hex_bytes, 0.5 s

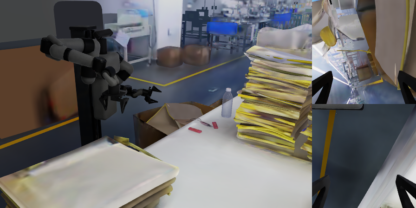R -211 539 1393, -4 100 3, 95 5 -32, 89. L 19 745 2208, 95 30 5, -30 95 11, 89. Camera 713, 0 34 94, 100 0 0

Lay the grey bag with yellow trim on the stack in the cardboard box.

done
